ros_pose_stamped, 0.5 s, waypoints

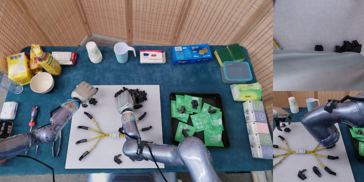R 459 22 28, 0 1 -100, 86 52 0, 21, tips -22 92 114, -38 115 137, -48 81 99, -53 75 77, -67 75 62. L 490 214 44, 0 0 -100, 88 -48 0, 60, tips 1 80 132, 15 131 149, 21 86 90, 34 80 75, 51 84 68. Camera 222 -29 840, 37 1 -93, 1 -100 0
right_pose: {position: {x: 0.4591, y: 0.0215, z: 0.0281}, orientation: {x: -0.491, y: -0.871, z: -0.003, w: 0.002}}
right_gripper: {position: 0.0208}
right_thumb: {thumb_x: -0.0220, thumb_y: 0.0923, thumb_z: 0.1141}
right_index: {index_x: -0.0382, index_y: 0.1154, index_z: 0.1369}
right_middle: {middle_x: -0.0480, middle_y: 0.0808, middle_z: 0.0987}
right_ring: {ring_x: -0.0532, ring_y: 0.0753, ring_z: 0.0773}
right_little: {little_x: -0.0672, little_y: 0.0753, little_z: 0.0621}
left_pose: {position: {x: 0.4897, y: 0.2141, z: 0.0436}, orientation: {x: -0.861, y: -0.508, z: 0.003, w: 0.000}}
left_gripper: {position: 0.0600}
left_thumb: {thumb_x: 0.0007, thumb_y: 0.0796, thumb_z: 0.1324}
left_index: {index_x: 0.0152, index_y: 0.1308, index_z: 0.1489}
left_middle: {middle_x: 0.0210, middle_y: 0.0857, middle_z: 0.0900}
left_ring: {ring_x: 0.0340, ring_y: 0.0796, ring_z: 0.0752}
left_little: {little_x: 0.0509, little_y: 0.0836, little_z: 0.0684}

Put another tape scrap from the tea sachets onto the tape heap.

right_pose: {position: {x: 0.4602, y: 0.0201, z: 0.0461}, orientation: {x: -0.491, y: -0.871, z: -0.001, w: 0.003}}
right_gripper: {position: 0.0453}
right_thumb: {thumb_x: -0.0242, thumb_y: 0.0884, thumb_z: 0.1205}
right_index: {index_x: -0.0386, index_y: 0.1229, index_z: 0.1389}
left_pose: {position: {x: 0.4896, y: 0.2140, z: 0.0436}, orientation: {x: -0.861, y: -0.508, z: 0.002, w: 0.000}}
left_gripper: {position: 0.0577}
left_thumb: {thumb_x: 0.0007, thumb_y: 0.0794, thumb_z: 0.1325}
left_index: {index_x: 0.0151, index_y: 0.1309, index_z: 0.1489}
